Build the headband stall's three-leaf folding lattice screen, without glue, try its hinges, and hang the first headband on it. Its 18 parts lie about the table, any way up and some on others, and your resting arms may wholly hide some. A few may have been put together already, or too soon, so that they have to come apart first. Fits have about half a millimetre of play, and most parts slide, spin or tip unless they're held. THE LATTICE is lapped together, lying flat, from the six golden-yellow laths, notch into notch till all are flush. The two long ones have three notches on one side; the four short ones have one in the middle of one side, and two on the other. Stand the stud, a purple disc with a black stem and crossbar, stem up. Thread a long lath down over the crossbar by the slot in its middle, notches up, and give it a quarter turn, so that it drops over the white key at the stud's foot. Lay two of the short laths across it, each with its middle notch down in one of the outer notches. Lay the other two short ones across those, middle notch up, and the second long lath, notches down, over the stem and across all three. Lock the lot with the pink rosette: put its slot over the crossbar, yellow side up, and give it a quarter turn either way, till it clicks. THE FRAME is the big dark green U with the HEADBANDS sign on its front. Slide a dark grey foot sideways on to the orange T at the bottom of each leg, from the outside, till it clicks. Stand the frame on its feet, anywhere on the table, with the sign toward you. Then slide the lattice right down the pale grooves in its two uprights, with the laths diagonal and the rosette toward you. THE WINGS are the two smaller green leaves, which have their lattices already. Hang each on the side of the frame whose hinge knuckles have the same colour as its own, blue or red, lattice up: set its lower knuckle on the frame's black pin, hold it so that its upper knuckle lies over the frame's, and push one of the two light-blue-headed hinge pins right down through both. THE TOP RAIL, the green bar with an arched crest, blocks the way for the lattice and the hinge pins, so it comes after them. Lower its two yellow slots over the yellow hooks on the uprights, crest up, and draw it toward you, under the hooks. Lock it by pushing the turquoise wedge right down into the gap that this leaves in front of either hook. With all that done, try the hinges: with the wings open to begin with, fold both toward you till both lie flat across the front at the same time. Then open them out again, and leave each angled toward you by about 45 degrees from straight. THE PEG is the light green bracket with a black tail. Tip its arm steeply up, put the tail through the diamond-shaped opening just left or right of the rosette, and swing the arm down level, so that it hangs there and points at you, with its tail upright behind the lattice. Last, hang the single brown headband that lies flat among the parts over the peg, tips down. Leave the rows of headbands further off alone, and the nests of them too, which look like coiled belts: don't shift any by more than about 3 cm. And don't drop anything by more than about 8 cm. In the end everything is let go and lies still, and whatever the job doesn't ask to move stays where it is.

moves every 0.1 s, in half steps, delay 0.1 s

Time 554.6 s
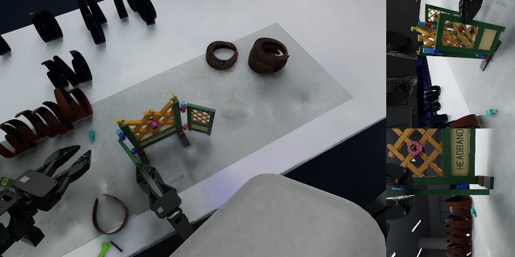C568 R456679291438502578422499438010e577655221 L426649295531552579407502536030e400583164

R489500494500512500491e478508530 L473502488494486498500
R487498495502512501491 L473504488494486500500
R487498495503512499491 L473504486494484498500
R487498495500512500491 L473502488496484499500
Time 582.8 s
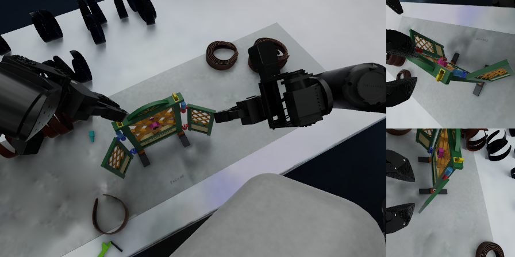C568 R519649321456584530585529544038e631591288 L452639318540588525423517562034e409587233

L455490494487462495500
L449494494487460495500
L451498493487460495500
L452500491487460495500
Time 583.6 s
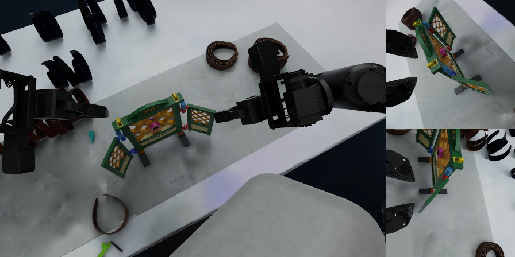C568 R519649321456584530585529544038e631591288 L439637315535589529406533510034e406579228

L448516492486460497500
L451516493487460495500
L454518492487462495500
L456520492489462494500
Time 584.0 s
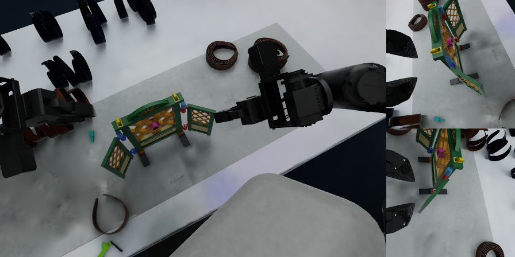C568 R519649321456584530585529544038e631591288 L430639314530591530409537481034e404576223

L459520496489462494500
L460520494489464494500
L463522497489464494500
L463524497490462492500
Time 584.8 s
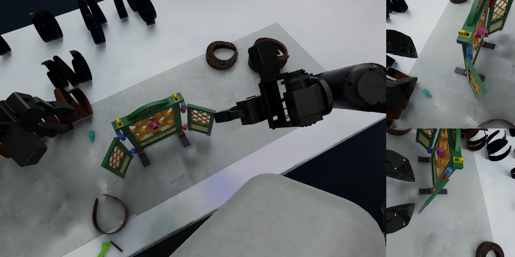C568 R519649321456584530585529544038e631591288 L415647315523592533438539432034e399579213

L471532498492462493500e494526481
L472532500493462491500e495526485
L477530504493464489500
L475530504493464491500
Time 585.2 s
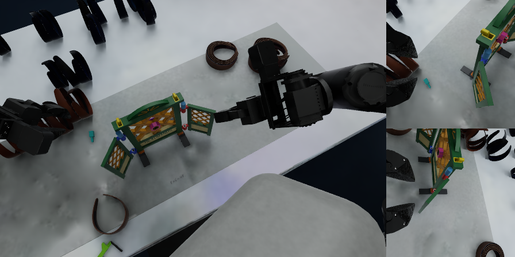C568 R519649321456584530585529544038e631591288 L408653315519592534462538416034e398583210

L477532504495462492500
L478536503495462492500
L482536504493464491500
L482536504493464491500
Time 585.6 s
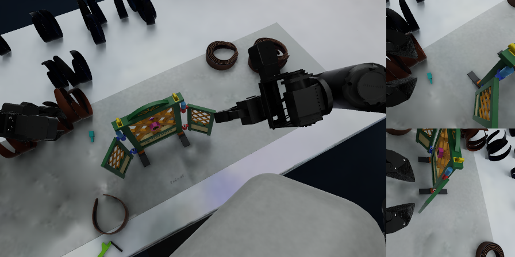C568 R519649321456584530585529544038e631591288 L403659317515593535490536407034e398586209

L485536507495464490500e503524503
L487538506497462490500e503528503
L493536508497462490500
L497536509497464490500
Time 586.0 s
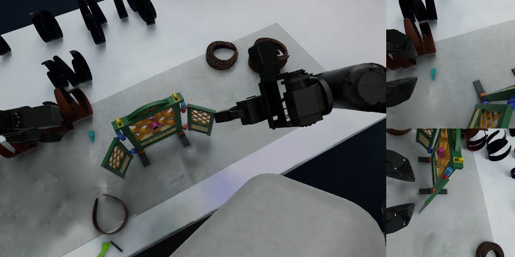C568 R519649321456584530585529544038e631591288 L398667318511593535519533408034e399590210

L494536511497464490500
L495536509497464490500
L495536509497462490500
L495536509498462489500
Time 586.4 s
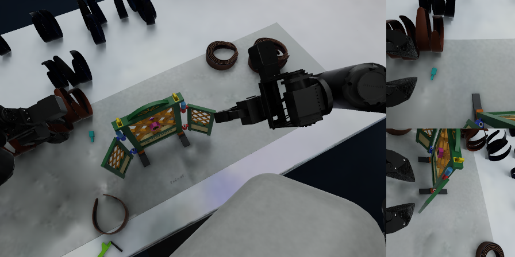C568 R519649321456584530585529544038e631591288 L397674320508593536546529416034e400593214

L498536510500462489500
L497538509499462491500
L500538511500464489500
L502538511500462489500e521542525
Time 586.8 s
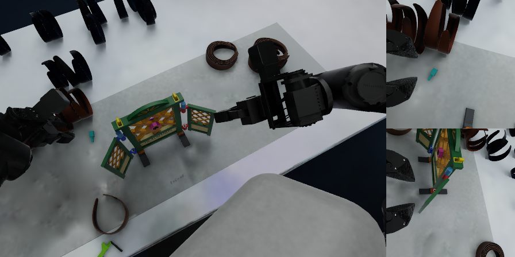C568 R519649321456584530585529544038e631591288 L396681322504593537569525432034e403598218

L501538509500462489500e523544523
L509538512500462487500
L504538512500462487500
L504538512502462488500
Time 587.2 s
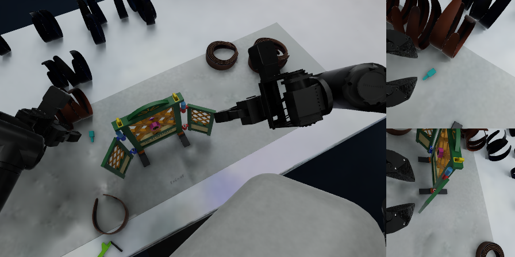C568 R519649321456584530585529544038e631591288 L396689324500593538587519454034e407605223

L505540510502462488500
L507540509502462488500
L509540510503460486500
L509540510503460486500
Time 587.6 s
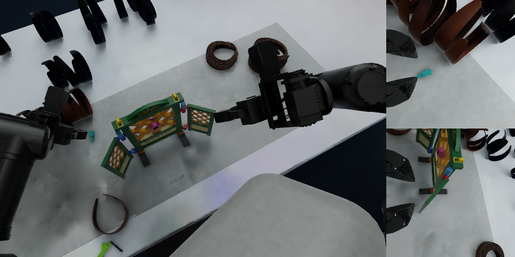C568 R519649321456584530585529544038e631591288 L396696326496592539597513480034e413612228

L507538509502464488500
L510532508502472488500
L507526505502476490500
L504516501502486494500
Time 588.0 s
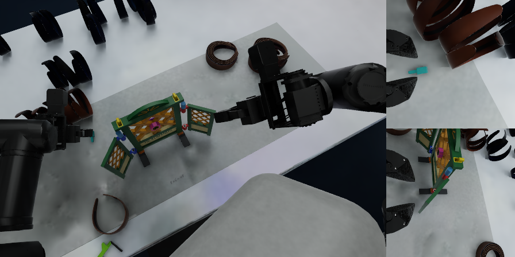C568 R519649321456584530585529544038e631591288 L397703328493592539600506503034e419617232

L506514502502488494500
L501514503501488496500
L505514504502488494500
L504512501501488496500
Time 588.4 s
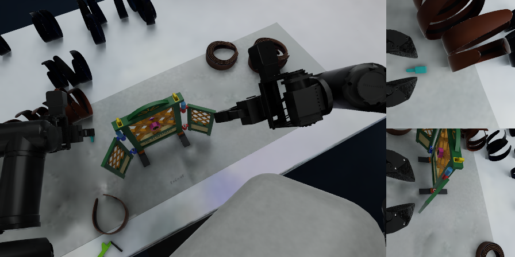C568 R519649321456584530585529544038e631591288 L398706329492591540599504512034e421620233

L502512501501490496500
L506512502502490494500
L502512501501490496500
L502508501499494497500
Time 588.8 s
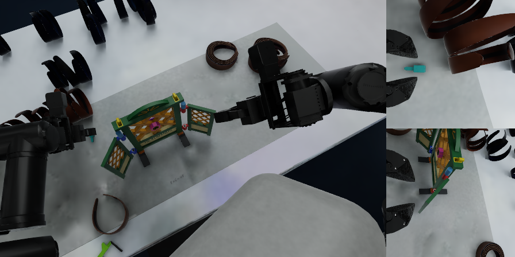C568 R519649321456584530585529544038e631591288 L398708329491591540598501519034e422621233

L502504501
hold
hold
hold
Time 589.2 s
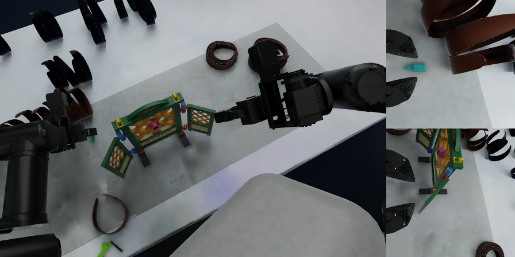C568 R519649321456584530585529544038e631591288 L398709329491591539598501521034e423621234

hold
L502512501501504498500
L503524503501510498500
L499528504499506502500
L497524508
L501518509
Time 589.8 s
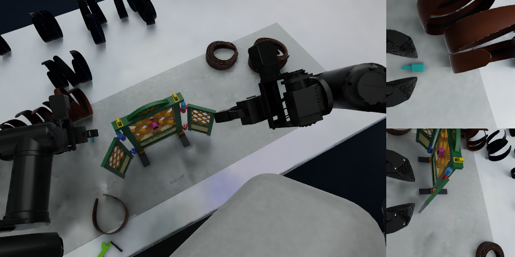C568 R519649321456584530585529544038e631591288 L398713330493591540599500517034e424621235

L501510504
L499508502
L499508504
L499510504
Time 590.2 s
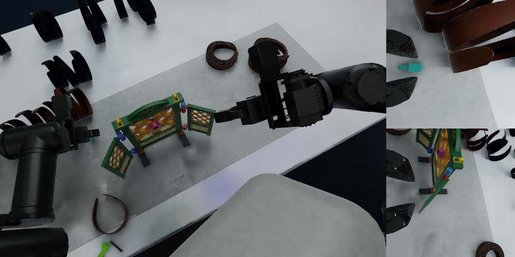C568 R519649321456584530585529544038e631591288 L398715331493591540599500517034e426620238

L498510506
L500510506
L501508504
L501504503500500500466
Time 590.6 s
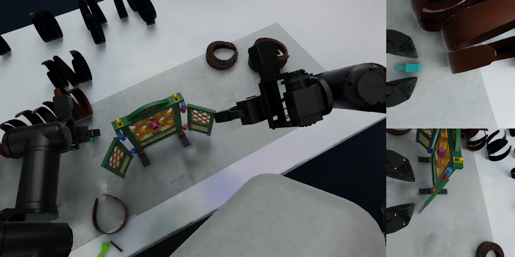C568 R519649321456584530585529544038e631591288 L398717332493591540599500517034e428619240

L500502500500500500466
L500500500500500500476
L500500500500500500486
L500500500500500500486
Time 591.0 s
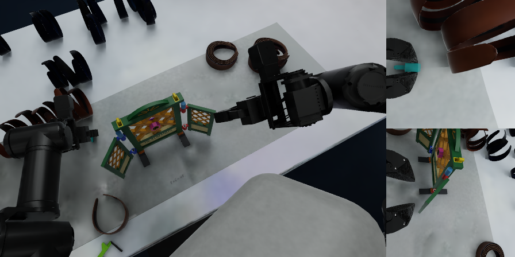C568 R519649321456584530585529544038e631591288 L398717332493591540599500517015e428620239

L500500500500500500486
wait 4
L499460491502500501490
L499422480
L493400478519498505490
L495398479533496510490
L497406467535494510490
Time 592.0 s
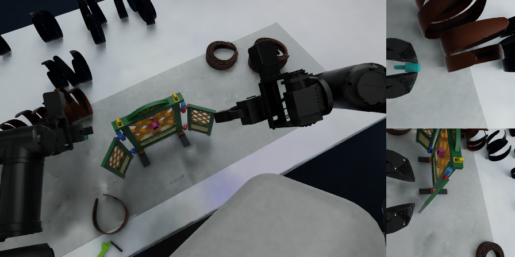C568 R519649321456584530585529544038e631591288 L398702329490588547598502518015e420624226

L496404469535494510490
L496402469535494510490
L495404466534494512490e506536402
L500406464534492512490e515534406
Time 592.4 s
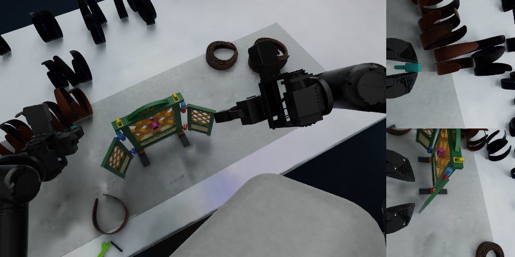C568 R519649321456584530585529544038e631591288 L398682323481573566597504523015e415632203

L507406464535492510490
L512408462535494510490
L516410461532494512490
L531416460532492512490
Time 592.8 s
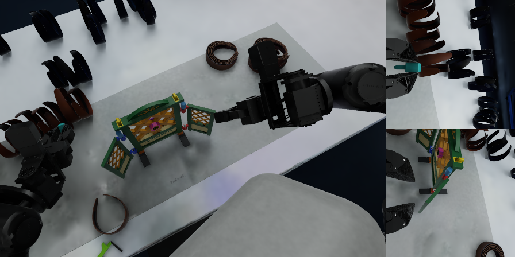C568 R519649321456584530585529544038e631591288 L399663317472552581595505530015e419637185

L541416464534492512490e542524426
L559428466533494510490
L569432470533494510490
L580442474533496510490
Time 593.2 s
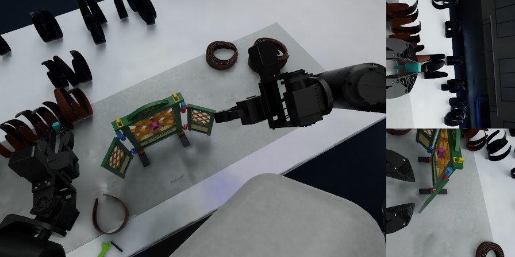C568 R519649321456584530585529544038e631591288 L407645311463528589593506537015e426641172

L591454478531496507490
L590474486526496505490
L587486495524498504490
L572492501519500505490
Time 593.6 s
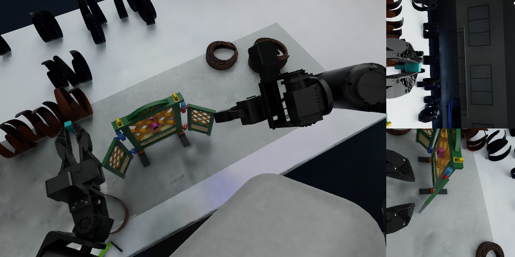C568 R519649321456584530585529544038e631591288 L423634307457504590590504542016e436645165

L569506508519498505490e554528509
L567508514521496506490e561532518
L567520516516498502490
L537512509510498502490
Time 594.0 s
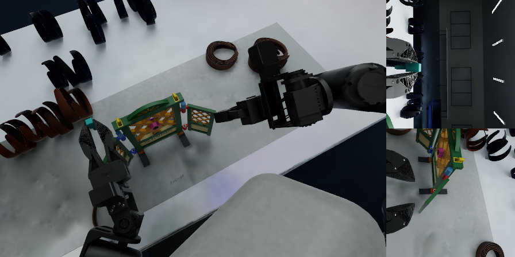C568 R519649321456584530585529544038e631591288 L436633309456487589589502545016e446650167

L527510512
L525508513504500501490
L529508513504500499490
L522510510504498501490
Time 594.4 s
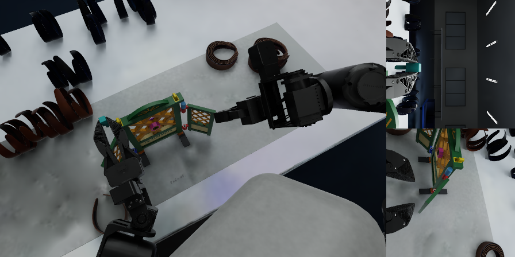C568 R519649321456584530585529544038e631591288 L442635311455483588589501545016e450653170

L518506509
L512506507
L511502506
L509502505502500501490
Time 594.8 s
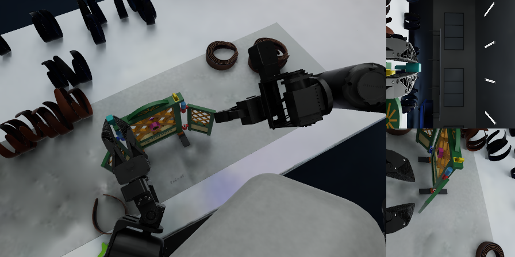C568 R519649321456584530585529544038e631591288 L446637313455482587589501546016e452654173

L509502505
L509504503502500501490
L509502503
L506502502
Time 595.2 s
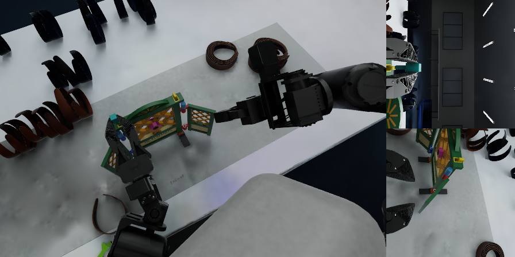C568 R519649321456584530585529544038e631591288 L448637314455480587589501546016e453655174

hold
hold
hold
L495508502
L492514505
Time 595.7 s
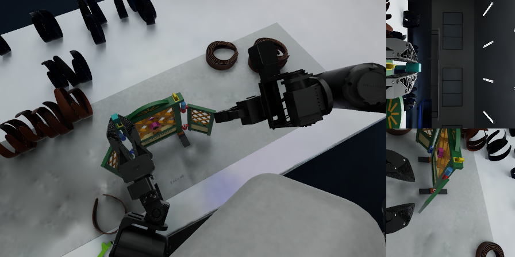C568 R519649321456584530585529544038e631591288 L448637314455480587589500546016e454655174

L492512504
L495508502
L497510503
L497508503
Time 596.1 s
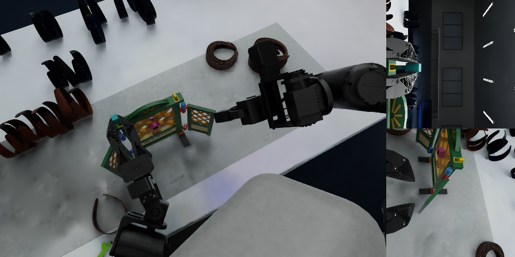C568 R519649321456584530585529544038e631591288 L447640314455480587589500546016e454655175

L497508501
L500508500
L500508500
L500508500
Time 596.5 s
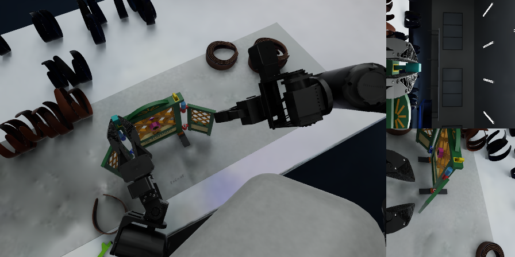C568 R519649321456584530585529544038e631591288 L447641315455480587589500546016e454655175

L500510500
L500508500
L500504500
hold
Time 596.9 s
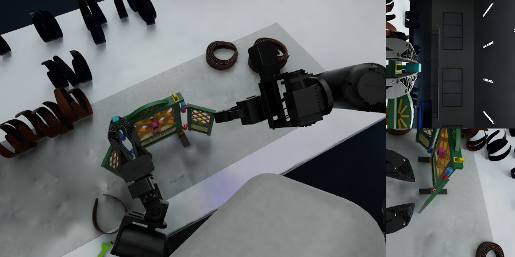C568 R519649321456584530585529544038e631591288 L447642315455480587589500546016e454655175

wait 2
L500506500
L500510500
L500508500
L500508500
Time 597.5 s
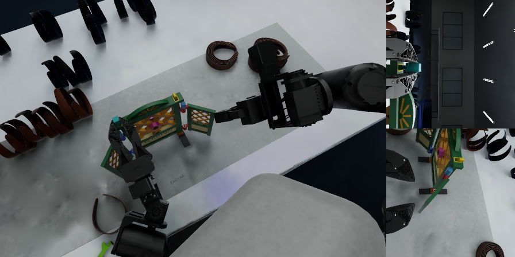C568 R519649321456584530585529544038e631591288 L447643315455480587589500546016e454655175

L500510500
L500508500
L500506500
L500506500
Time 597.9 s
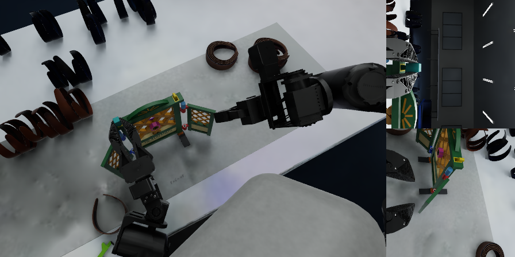C568 R519649321456584530585529544038e631591288 L447644315455479587589500546016e454655175

L500506500
L500506500
L500504500
L500504500
L500504500
L500504500
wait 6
L500500500
L500500500500500500514
L500500500500500500514
L500500500500500500511
